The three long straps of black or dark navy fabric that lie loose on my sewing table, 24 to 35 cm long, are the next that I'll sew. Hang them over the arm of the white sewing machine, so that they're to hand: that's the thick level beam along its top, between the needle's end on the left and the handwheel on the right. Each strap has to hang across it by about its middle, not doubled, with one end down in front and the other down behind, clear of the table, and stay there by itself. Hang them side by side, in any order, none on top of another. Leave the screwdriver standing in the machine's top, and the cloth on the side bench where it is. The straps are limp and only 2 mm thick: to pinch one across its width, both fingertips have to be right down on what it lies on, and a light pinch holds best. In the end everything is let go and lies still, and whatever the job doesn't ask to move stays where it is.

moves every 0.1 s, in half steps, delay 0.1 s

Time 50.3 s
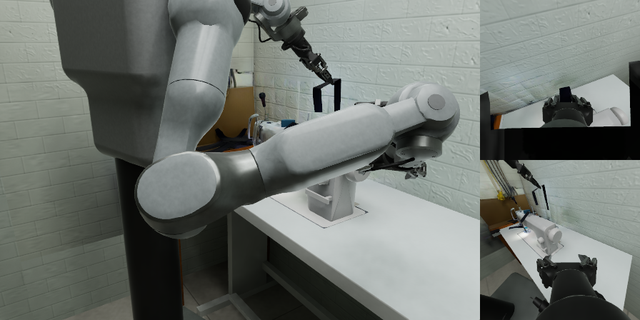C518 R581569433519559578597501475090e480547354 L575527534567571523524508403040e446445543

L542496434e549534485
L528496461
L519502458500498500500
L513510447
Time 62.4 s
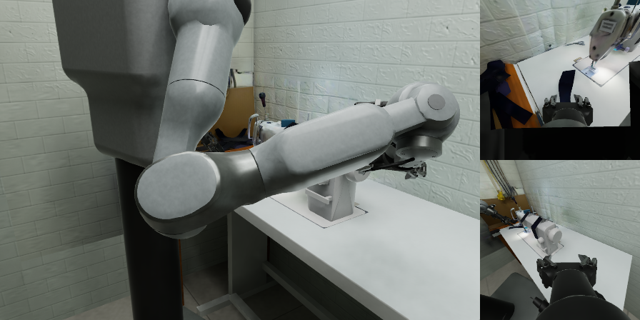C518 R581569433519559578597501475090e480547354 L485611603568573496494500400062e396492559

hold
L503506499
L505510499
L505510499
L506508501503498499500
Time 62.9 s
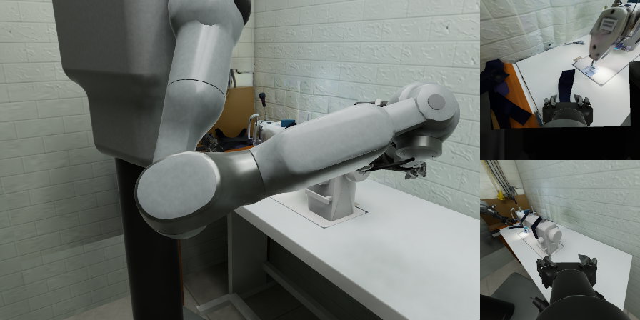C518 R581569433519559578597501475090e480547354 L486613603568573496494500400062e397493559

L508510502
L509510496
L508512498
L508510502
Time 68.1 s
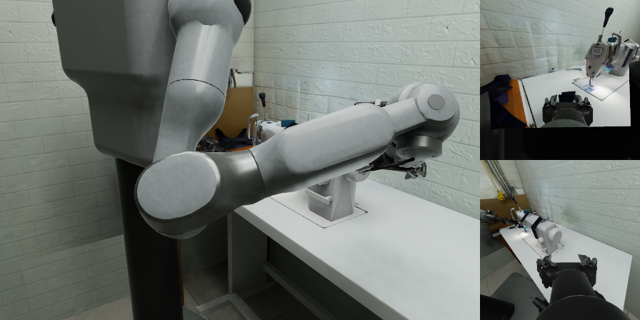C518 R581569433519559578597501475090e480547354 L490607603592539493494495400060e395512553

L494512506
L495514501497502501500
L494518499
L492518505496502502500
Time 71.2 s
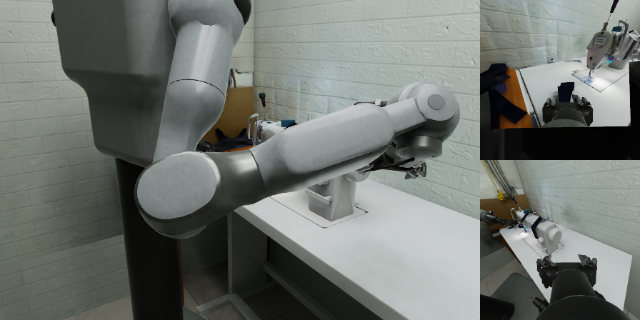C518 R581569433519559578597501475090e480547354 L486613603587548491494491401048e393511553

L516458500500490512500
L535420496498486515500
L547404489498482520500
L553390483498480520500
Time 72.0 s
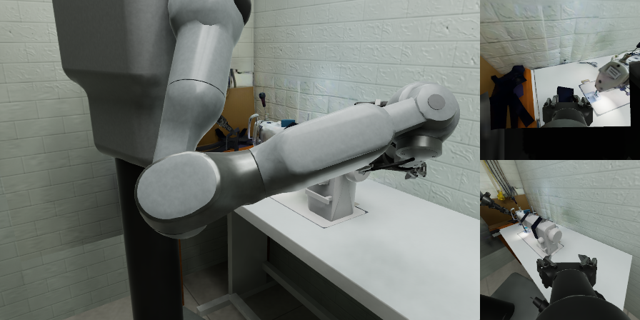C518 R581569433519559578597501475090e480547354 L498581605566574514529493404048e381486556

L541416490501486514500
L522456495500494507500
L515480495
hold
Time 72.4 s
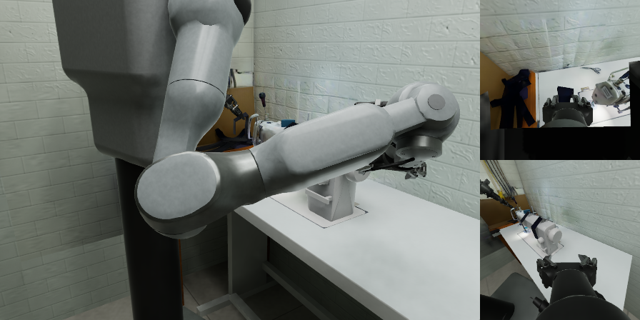C518 R581569433519559578597501475090e480547354 L503570604561578518534495406048e383481557

hold
hold
hold
L513484498500498500500
L527466498500494500500
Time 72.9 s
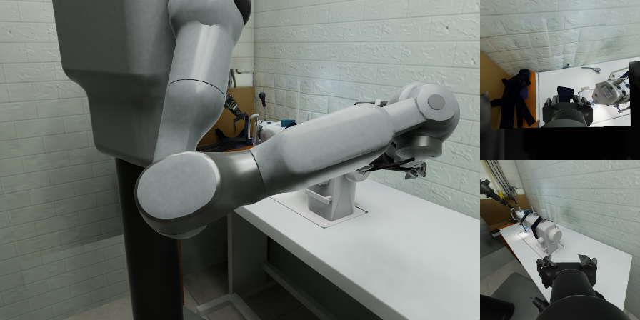C518 R581569433519559578597501475090e480547354 L503570604560578518535495407048e384480557

L552434499499492497500
L565416497499490497500e539460509
L572406497500490496500e546452509
L572406497502490497500
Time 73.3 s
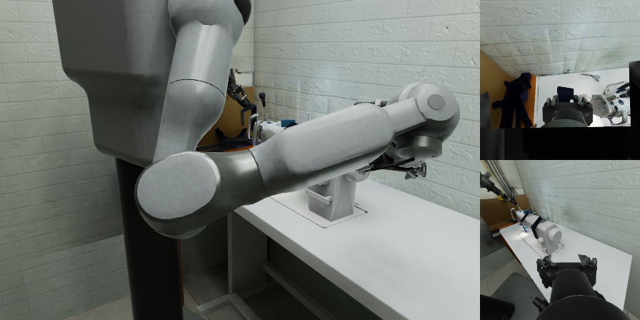C518 R581569433519559578597501475090e480547354 L513558603560577521541493409048e389477558

L572416485501488498500
L579418473502486497500
L571436461502490497500e552456499
L560454452e549450497
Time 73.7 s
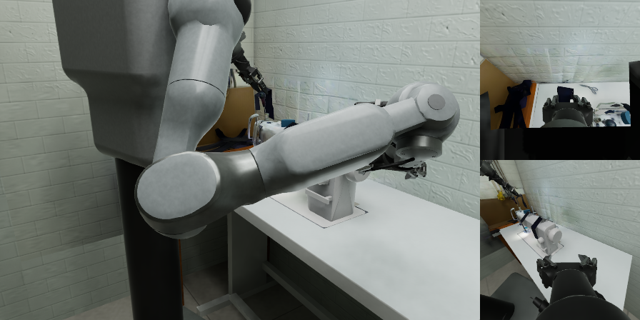C518 R581569433519559578597501475090e480547354 L529541598559576527550492414048e399470559

L548466459502498501500
L530480474
L531486465
L537488455e537464492
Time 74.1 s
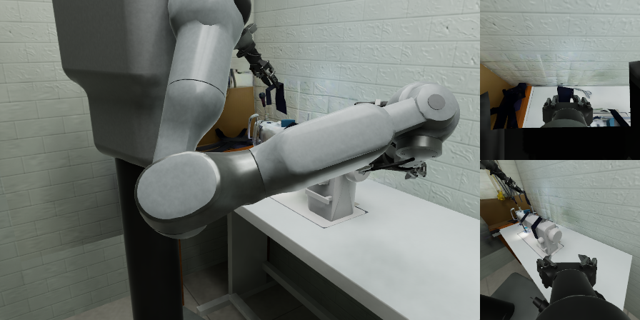C518 R581569433519559578597501475090e480547354 L535538592558576528552493415048e406464559

L551484435500500500500e548456490
L526488464
L525494463
L532496454500498500500
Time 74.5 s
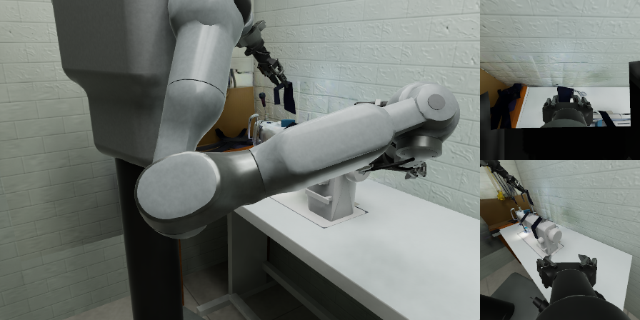C518 R581569433519559578597501475090e480547354 L542536583557577529552493415048e413459558

L544494431501500498500e547476489
L526496457e531474488
L524496461502500501500
L532496454
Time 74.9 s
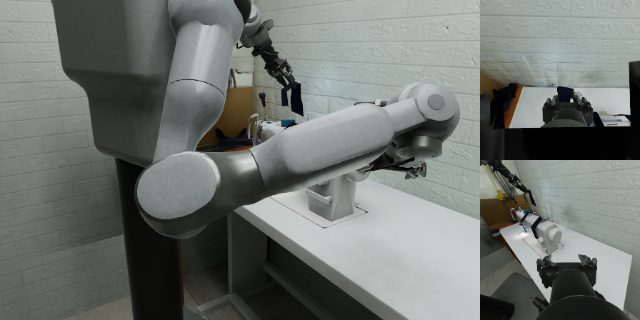C518 R581569433519559578597501475090e480547354 L549536573557576530554493416048e421456556

L545494434500500500500
L527496460
L526498457
L533498450500496500500
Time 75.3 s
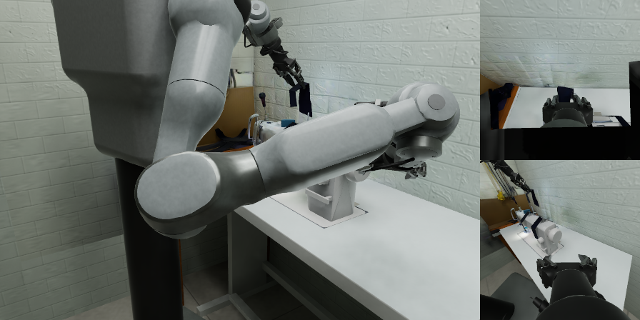C518 R581569433519559578597501475090e480547354 L555535564557576531555493417048e428455554

L544498431
L528498458
L525498463
L532496454
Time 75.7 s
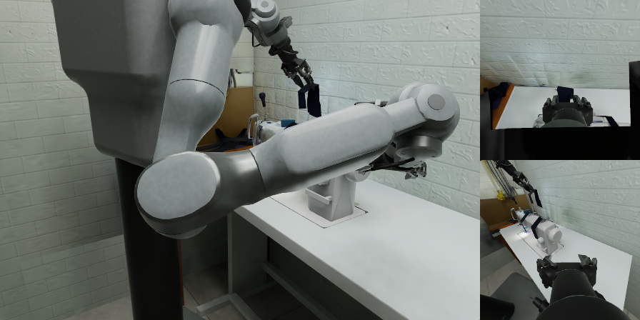C518 R581569433519559578597501475090e480547354 L562534555556576532556493417048e436456551

L543498433500498500500e549530488
L527498460e530534497
L527500456
L533496450
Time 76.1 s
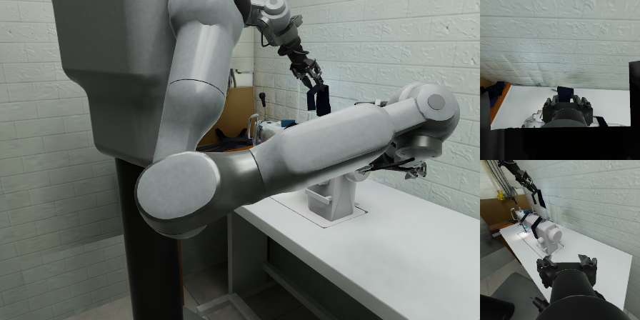C518 R581569433519559578597501475090e480547354 L567534545556576532557493418048e443459550

L542498432498500499500e549532481
L524500461e527538493
L504510458
L491516445500496500500
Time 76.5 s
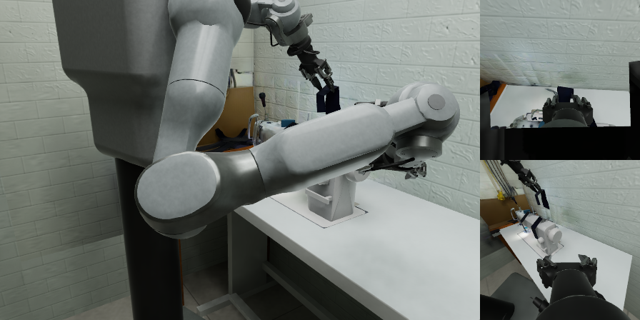C518 R581569433519559578597501475090e480547354 L573534536556576532557493418048e450464547

L490522424
L479528426e513540498
L466530440e501546505
L470526454497500501500
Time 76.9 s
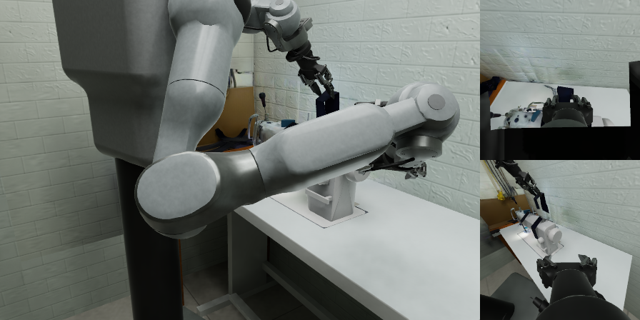C518 R581569433519559578597501475090e480547354 L569539524556576534559493419048e452468546

L472520465498498503500
L467522470496498507500
L461526464496498507500
L457524467497496505500
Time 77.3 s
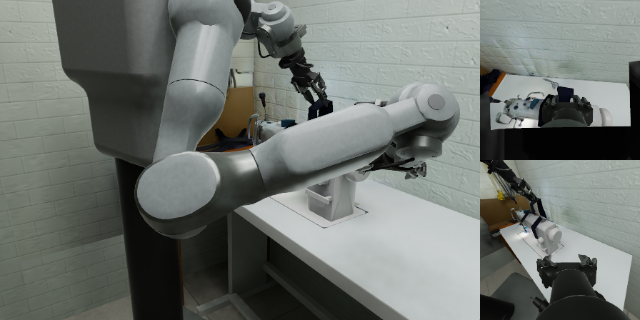C518 R581569433519559578597501475090e480547354 L563544517553578533560493421048e452471546

L455520466498496503500
L452514466499496502500
L466522475502498497500
L480534483505498491500
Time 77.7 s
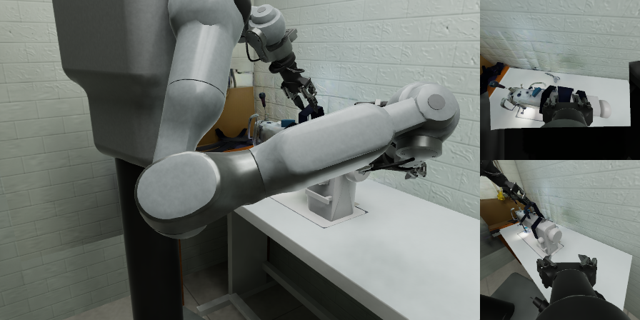C518 R581569433519559578597501475090e480547354 L554547511551579535563493423048e452473547

L488544493505498491500
L494546494505500491500e507512497
L499528495503502495500e508500495
L498524496505502496500
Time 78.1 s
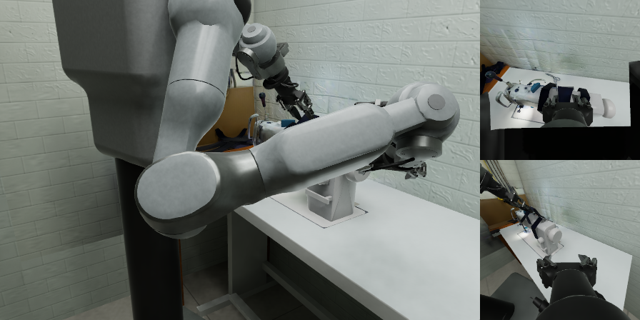C518 R581569433519559578597501475090e480547354 L553555510555574538564492424048e452476547

L503522499505500491500
L499530495503500495500
L499520495
L500512496502500497500
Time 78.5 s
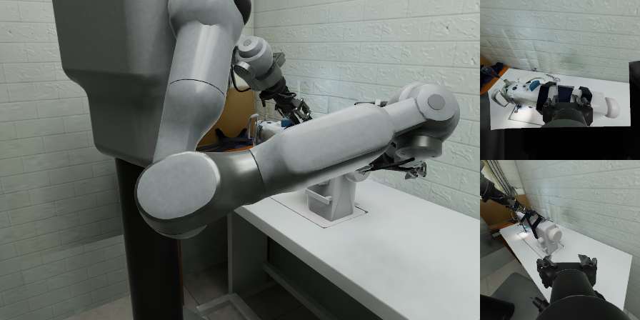C518 R581569433519559578597501475090e480547354 L553559510558570540564491423048e453478546

L503512499
L499518497502500497500
L501516498
L499518497502500497500
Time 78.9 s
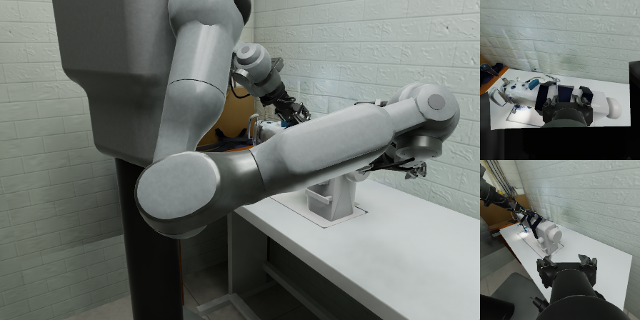C518 R581569433519559578597501475090e480547354 L553562510560568542564491424048e454480546

L501510498e500522500
L499506497e497518501
hold
hold
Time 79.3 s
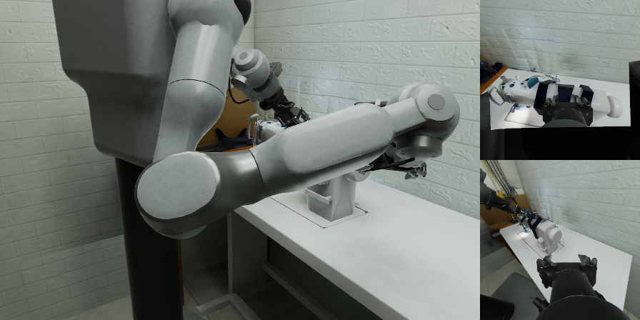C518 R581569433519559578597501475090e480547354 L553563510561567542564490423048e454483546

hold
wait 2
L500500500500500500514
L500500500500500500514
L500500500500500500510
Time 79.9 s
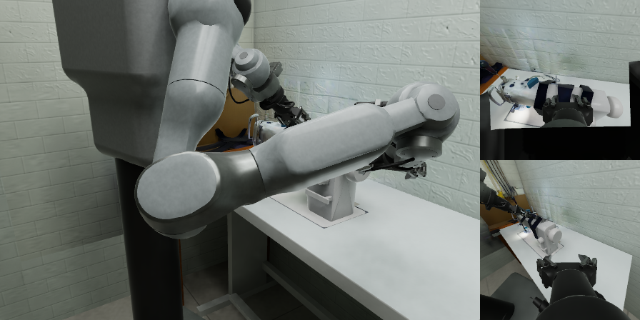C518 R581569433519559578597501475090e480547354 L553563510561567542564490423059e454483546

hold
hold
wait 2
L491480495
L482458487
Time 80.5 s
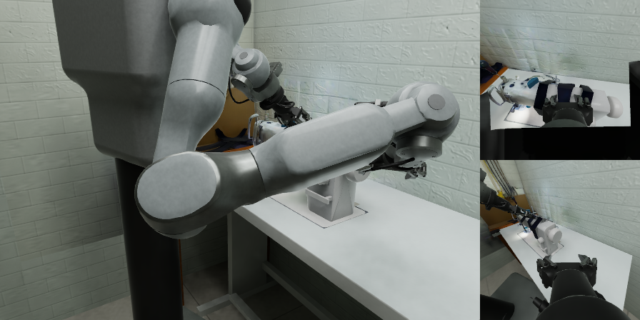C518 R581569433519559578597501475090e480547354 L552562510561567543564491424061e453481546

L471434478
L463424475
L453418474
L445418471
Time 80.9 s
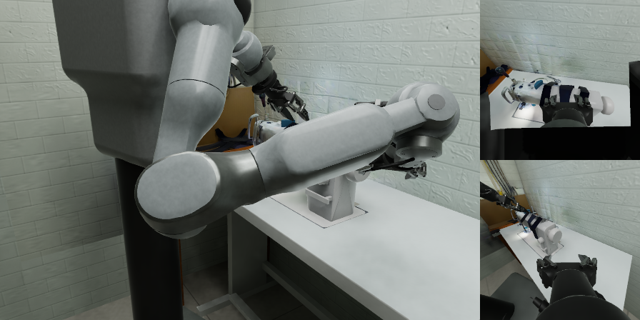C518 R581569433519559578597501475090e480547354 L545549506560567543564491424061e451475548

L452434475
L463448480e490430497
L480472490e497444493
L498486496
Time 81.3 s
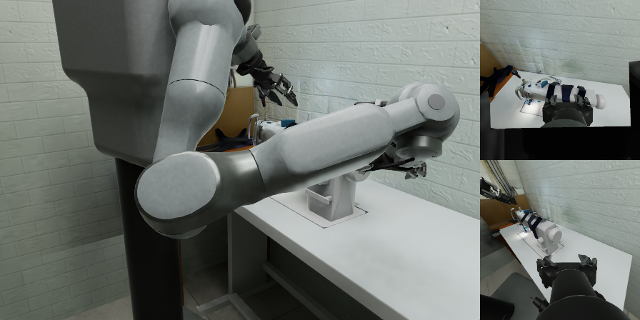C518 R581569433519559578597501475090e480547354 L537538503561567543564490424061e448467548

hold
hold
hold
hold
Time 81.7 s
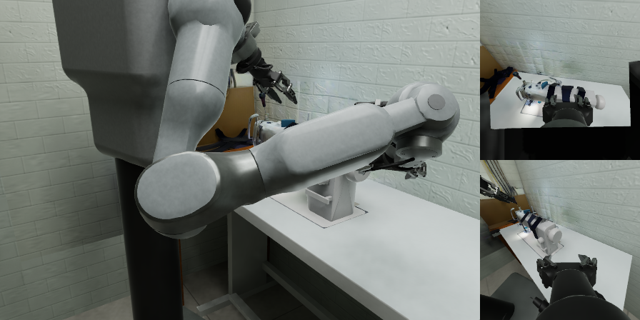C518 R581569433519559578597501475090e480547354 L537538503561567543564490424061e448464548

hold
hold
hold
hold
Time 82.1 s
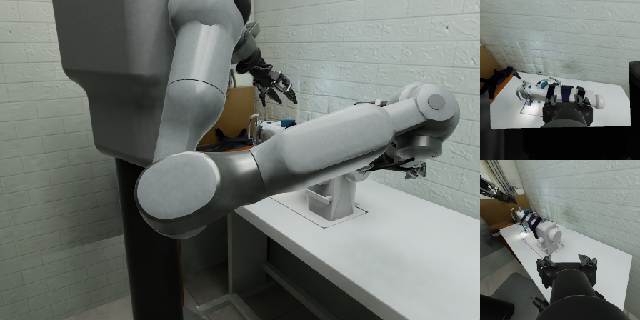C518 R581569433519559578597501475090e480547354 L537538503561567543564490424061e448464548

hold
hold
hold
hold
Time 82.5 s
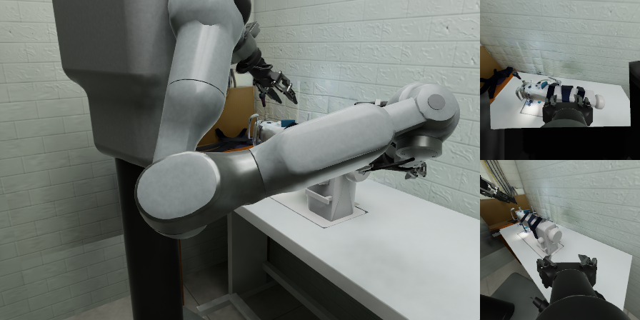C518 R581569433519559578597501475090e480547354 L537538503561567543564490424061e448464548

hold
hold
hold
hold
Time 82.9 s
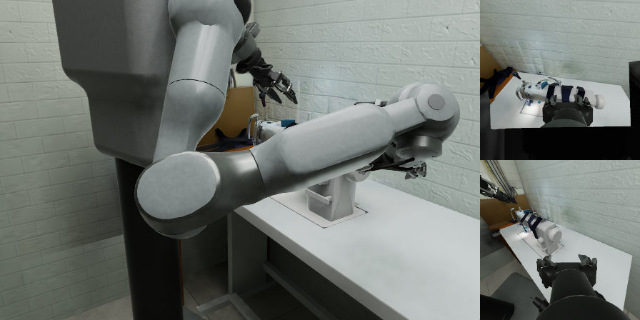C518 R581569433519559578597501475090e480547354 L537538503561567543564490424061e448464548

done
